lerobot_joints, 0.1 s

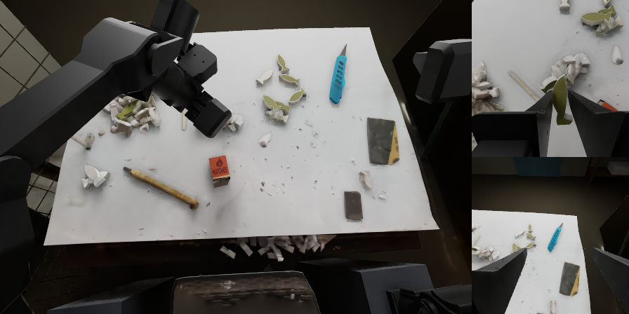R joints 2 69 74 -44 0 0, 350 -299 296, 78 2 -63, 3 -100 1, 86. L joints -28 123 105 -52 6 20, 432 61 97, 25 -25 -93, -75 -66 -2, 18. Camera 138 21 559, 35 -6 -94, -11 -99 2
{"right_j1.pos": 1.5, "right_j2.pos": 68.9, "right_j3.pos": 73.7, "right_j4.pos": -43.7, "right_j5.pos": -0.1, "right_j6.pos": -0.3, "right_grip.pos": 100, "left_j1.pos": -27.8, "left_j2.pos": 123.3, "left_j3.pos": 105.4, "left_j4.pos": -51.9, "left_j5.pos": 6.2, "left_j6.pos": 19.9, "left_grip.pos": 21}

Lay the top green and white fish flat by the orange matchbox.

{"right_j1.pos": 1.5, "right_j2.pos": 68.9, "right_j3.pos": 73.7, "right_j4.pos": -43.7, "right_j5.pos": -0.1, "right_j6.pos": -0.3, "right_grip.pos": 100, "left_j1.pos": -38.7, "left_j2.pos": 127.2, "left_j3.pos": 105.6, "left_j4.pos": -51.4, "left_j5.pos": 3.2, "left_j6.pos": 9.4, "left_grip.pos": 18}
